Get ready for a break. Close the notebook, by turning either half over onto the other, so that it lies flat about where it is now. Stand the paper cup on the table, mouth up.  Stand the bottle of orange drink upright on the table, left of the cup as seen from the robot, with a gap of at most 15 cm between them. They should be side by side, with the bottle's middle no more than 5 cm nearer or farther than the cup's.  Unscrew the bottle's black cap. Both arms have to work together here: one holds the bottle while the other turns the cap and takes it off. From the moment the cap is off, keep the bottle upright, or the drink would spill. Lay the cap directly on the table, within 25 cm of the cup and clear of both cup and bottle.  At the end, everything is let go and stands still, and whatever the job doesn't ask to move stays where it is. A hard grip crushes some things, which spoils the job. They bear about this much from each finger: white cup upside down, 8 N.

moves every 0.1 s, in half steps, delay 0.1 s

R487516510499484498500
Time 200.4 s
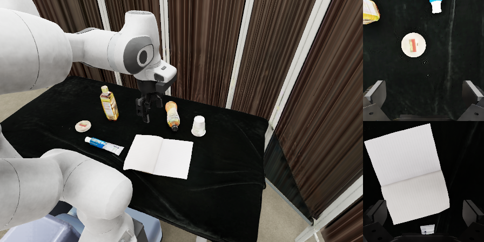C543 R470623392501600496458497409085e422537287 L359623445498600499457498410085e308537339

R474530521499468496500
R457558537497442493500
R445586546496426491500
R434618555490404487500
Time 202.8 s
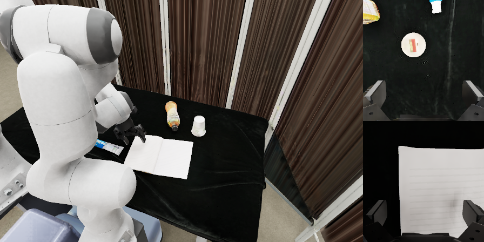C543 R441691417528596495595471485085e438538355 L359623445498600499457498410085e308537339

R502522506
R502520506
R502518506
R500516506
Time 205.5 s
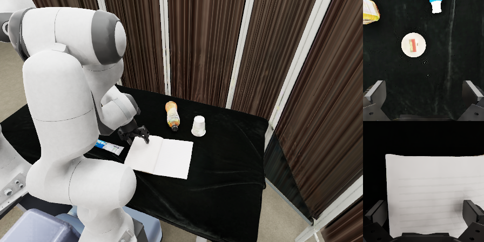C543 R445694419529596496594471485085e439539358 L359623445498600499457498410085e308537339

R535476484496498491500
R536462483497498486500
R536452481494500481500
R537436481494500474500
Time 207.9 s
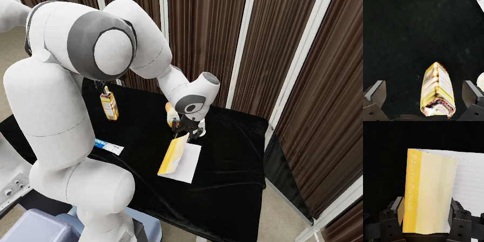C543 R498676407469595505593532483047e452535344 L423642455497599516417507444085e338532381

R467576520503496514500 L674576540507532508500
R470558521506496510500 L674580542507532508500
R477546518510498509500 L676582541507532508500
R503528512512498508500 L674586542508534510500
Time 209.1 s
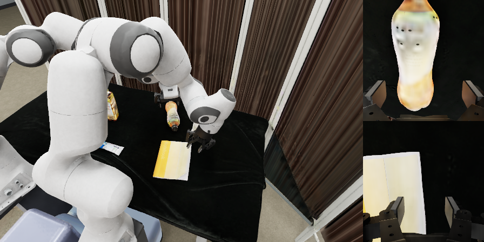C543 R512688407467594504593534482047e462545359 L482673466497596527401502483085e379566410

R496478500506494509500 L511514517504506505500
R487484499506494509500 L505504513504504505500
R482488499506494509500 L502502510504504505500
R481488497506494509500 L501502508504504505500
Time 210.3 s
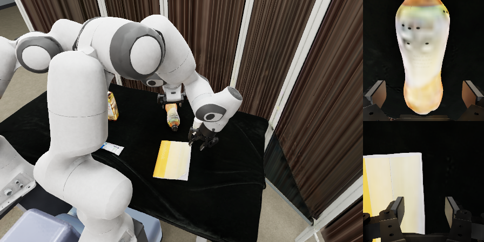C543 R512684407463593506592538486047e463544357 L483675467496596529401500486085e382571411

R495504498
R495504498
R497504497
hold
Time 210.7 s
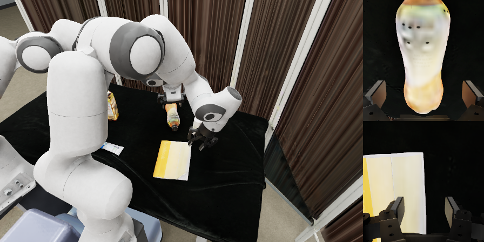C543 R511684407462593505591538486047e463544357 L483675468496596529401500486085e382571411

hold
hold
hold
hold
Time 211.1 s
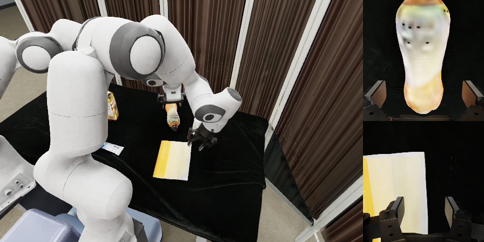C543 R511685407462592506591539485047e463544357 L483675468496596529401500486085e382571411

hold
hold
hold
hold
hold
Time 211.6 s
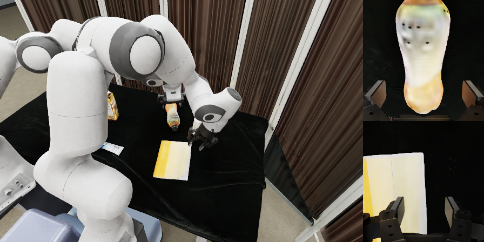C543 R511685407463592506591538486047e463544357 L483675468496596529401500486085e382571411

hold
L500510500
L500520500
L502540499
L502556499
L504572500
L510580503
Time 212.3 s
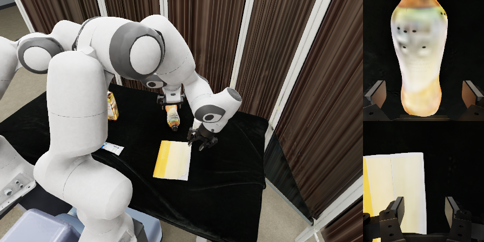C543 R511685407463593506591538486047e463544357 L482678467494596529401498487085e382572411

L512578504
L515572505502496495500
L519554505502496495500
L519542505502496495500
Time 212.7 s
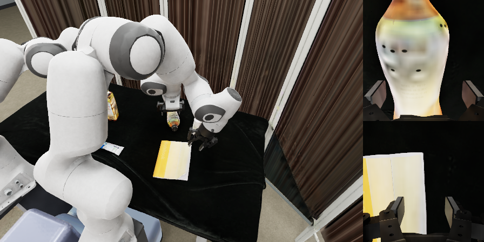C543 R511685407463593506591538486047e463544357 L481688467494596528401497488085e384576412

L517528506502496495460
L518518508504496494460
L516512509504496494460
L514512507505494496460
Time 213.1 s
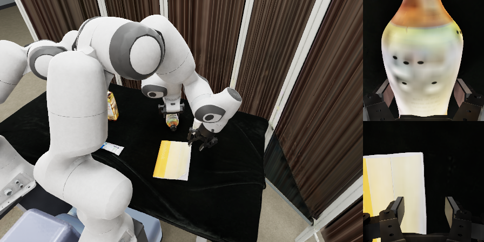C543 R511685407463593506591538485047e463544357 L482691467494596527401498488064e385578413

L514514507505494496460
L514514507503494497460
L514514507502496495460
L511514506502496495490
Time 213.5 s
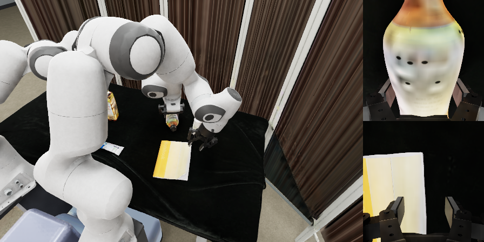C543 R511685407463593506591538485047e463544357 L482691467494596528401498487064e385578413

L511512506502496495490
L513512506
L513514506
L513498506
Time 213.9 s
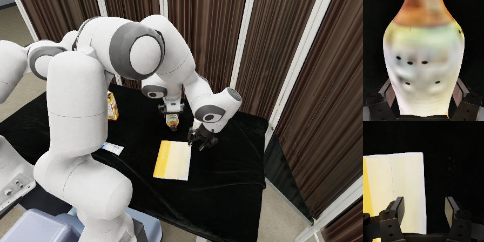C543 R511685407463593506591538485047e463544357 L482691467494596528401498486064e385579412

L511484506
L510468504
L510454504
L508454503
L507456501
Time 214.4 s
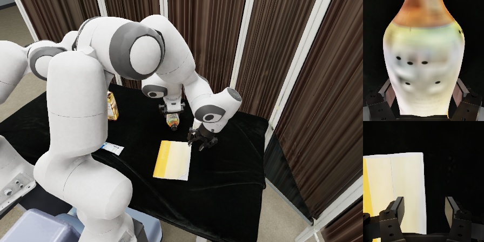C543 R511685407463593506591538486047e463544357 L483691467495596529401499486064e385579412

L504462499
L501464497
L500466496
L500466496
L499468496
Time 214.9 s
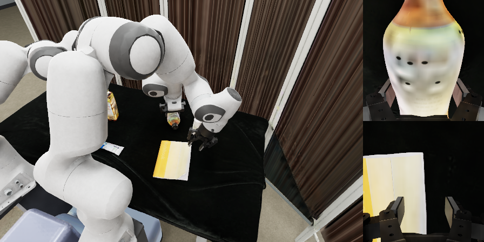C543 R511685407463593506591538486047e463544357 L484689468496596529401500485064e385578412

L495472493
L493482492
L490492491
L490502491
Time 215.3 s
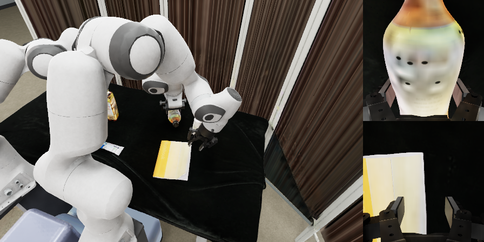C543 R511685407463593506591538486047e463544357 L485685468497595530401501485064e385577412

L491508493
L494508496
L498504501
hold
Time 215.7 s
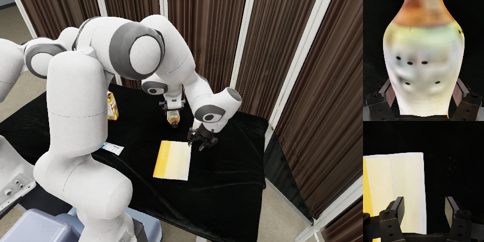C543 R511685407463593506591538486047e463544357 L483686467495596529401500485064e384576412

L502498506
L502498506
L501498504
L503498503
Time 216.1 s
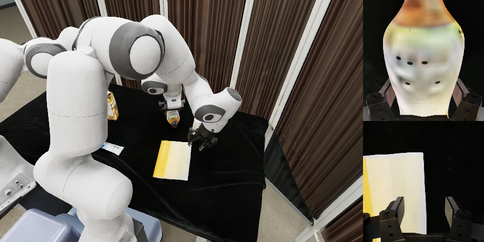C543 R511685407463593506591538486047e463544357 L483686467495596529401500485064e384576412

hold
hold
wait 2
L501494497491500495490
L499486496484498491490
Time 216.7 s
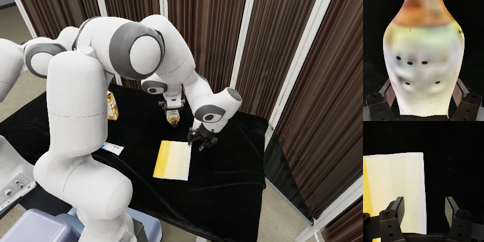C543 R511685407463593506591538486047e463544357 L483685467496596528401500485064e384576412

L490472497472494485490
L481462497464492480490
L472452494454490476490
L463448489444488473490
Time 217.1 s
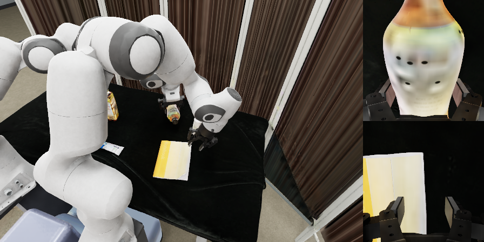C543 R511685407463593506591538486047e463544357 L483682467502599514402505482064e380574416

R504486500 L455448484439488473490
R511472500 L451450481438488473490
R516450502497506503500 L446456474435488477490
R521434504495514509500 L444460469433488477490
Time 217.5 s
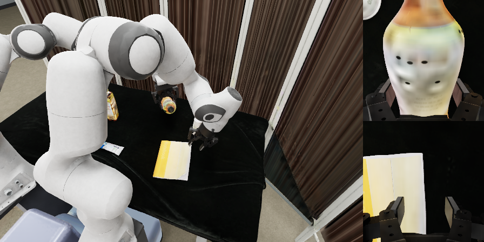C543 R512683407463593507591538485047e462543355 L477672466520596480405514472064e366570426

R522422517490530517530 L443466467431488478490
R524418527484542524530 L445470466431488478490
R520426544474560536529 L446478468429490479490
R516440556469572545517 L449484469426490478490
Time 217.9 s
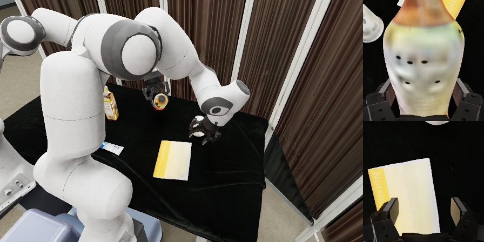C543 R513673409456589511584545471066e462541353 L468667463530584454408513463064e355569433

R515458569460582555505 L451494470424490477490
R518478577453584560500 L455498473424490477490
R521498584444582565500 L460508475426492478490
R521510589440578570500 L465512477432494480490
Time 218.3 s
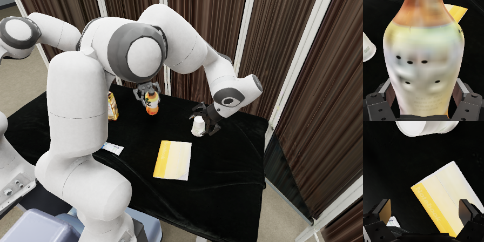C543 R511662419440577520550556434076e466544355 L458665460539561431411507456064e345574440

R520520591434572572500 L478520483441496483490
R518524592431568575500 L489522489451496485490
R517532586430558573500 L502524495463496489490
R516538578433550570500 L509524496473498492490
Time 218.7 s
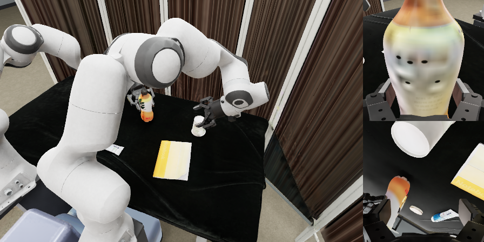C543 R511661432424559527499540408076e475556364 L451670457544539419412502452064e340584446

R516546562442536560500 L512518497480498493490
R516548550452528552500 L512514497485500495490
R515546533466516538500 L510508498488500496490
R515542520476510527500 L510508498488500496490
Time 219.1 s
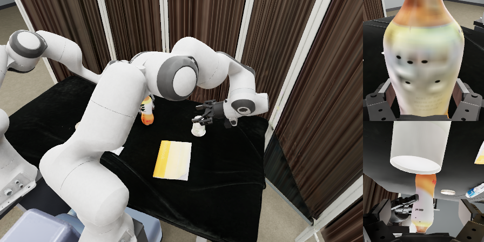C543 R511667442415543530470509405076e483570371 L451673457546533418413501451064e339590448

R513528512485504517500 L510508498490500497490
R511514506490502513500 L510508498490500497490
R510504504493500509500 L510508498490500497490
R510500503495500509500 L510508498490500497490
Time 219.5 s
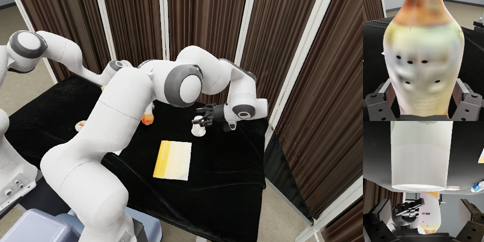C543 R512670443414541530469504405076e486575372 L451673457546533418413501452064e339590448

R509502501495500509500 L510508498490500497490
R508504499495500509500 L512508497490500497490
R508508499495500509500 L511508496493500499490
R507510497496500506500 L509508496
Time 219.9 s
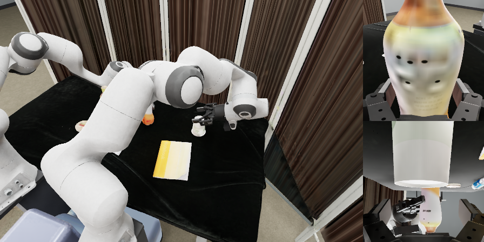C543 R512669444413539530468502405076e487576372 L452673457546530417412501452064e339592448

R504508499 L505508496
R502504499 L503508497
R498500501 L503508497
R496496500 L501508497
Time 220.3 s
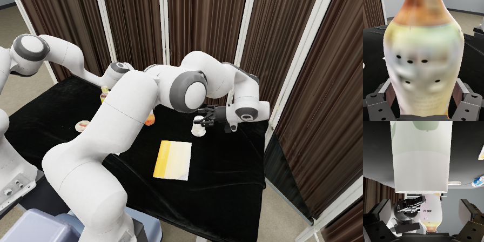C543 R513671444412537530468500405076e489579371 L452673457547528416412501452064e340594449

R497496499 L499508498
R496498495 L498508501
R496498495 L498506501
R496498495 L498506501
R496498495 L498506501
R496498495 L498506501
R496498495 L496506501
R496498495 L496506501
R496498495 L496506501
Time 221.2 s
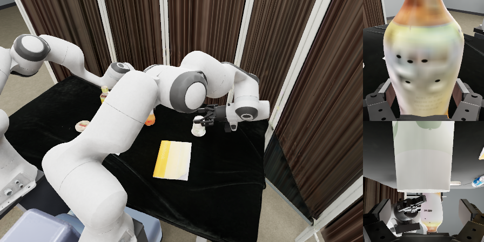C543 R513670444412537530468500405076e489579371 L453673457546528416412500452064e340594449

R497498497 L496506501
R497500497 L496506501
L496506501
L496506501
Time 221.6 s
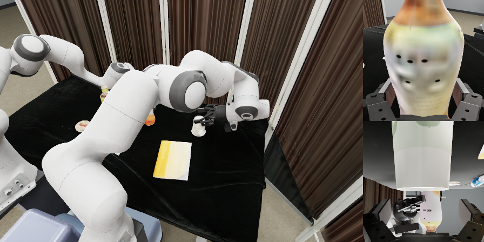C543 R513670444412538529468500405076e489578371 L453673457546528416412500452064e340594449

L496506501
L496506501
L496506501
L496506501
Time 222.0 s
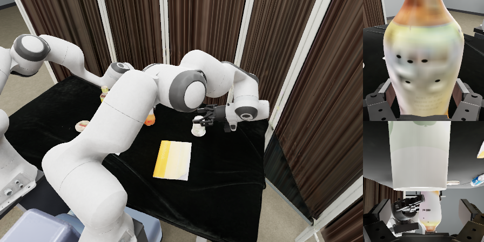C543 R513670443412537529468499405076e489578371 L453673457546528416412500452064e340594449

L496506501
R503514503 L496506501
R503526503 L496506501
R502544506501500497486 L496506501
R502558506502498499486 L496506501
R502568506502498499486 L496506501
R502570506 L496506501
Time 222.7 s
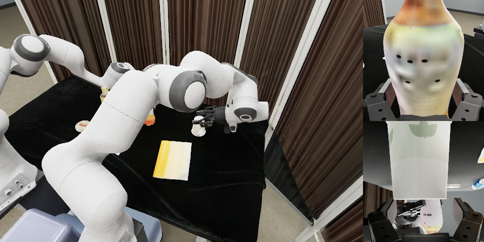C543 R513673443413539530467498406063e489579372 L453673457546528416412500452064e340594449

R504568509 L496506501
R507562512504496500500 L496506501
R508554514506496500500 L496506501
R511548517506498500500 L496506501
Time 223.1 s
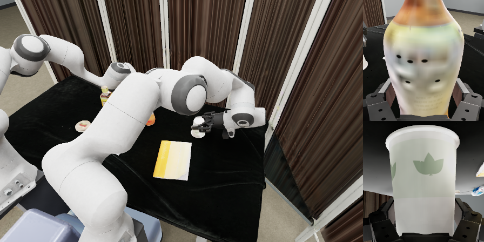C543 R512681442413539529467497406062e489582373 L453673457546528416412500452064e340594449

R511544517507498501500 L496506501
R512540514507498501500 L496506501
R512538514507498501500 L496506501
R513540516507498501500 L496506501
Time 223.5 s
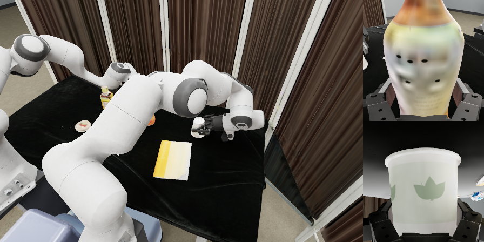C543 R512686442413540528468497405062e490585374 L453673457546528416412500452064e340594449

R513536516509498501500 L496506501
R513534516510500503500 L496506501
R514530514510500503500 L496506501
R514530514508500503500 L496506501
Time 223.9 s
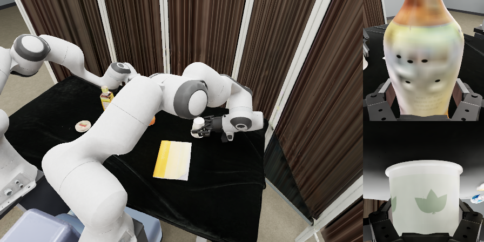C543 R512688442413540528468497405062e490587374 L453673457546528416412500452064e340594449

R514516514508500503500 L496506501
R514504514507500501500 L496506501
R514484514507500501500 L496506501
R512466514507500501500 L496506501
R512454513508500503500 L496506501
R511448511506500504500 L496506501
R507458506504500505500 L496506501
R503472501502500506500 L496506501
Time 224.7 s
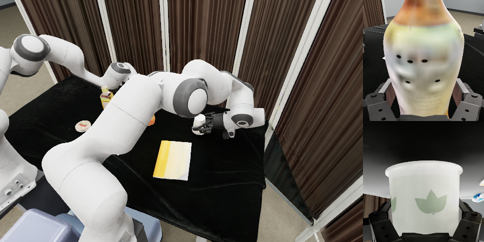C543 R513683444413541529468500405062e490585374 L453673457546528416412500452064e340594449

R501484497502500506500 L496506501
R499492496501500508500 L496506501
R498494494501500508500 L496506501
R499494496501500508500 L496506501
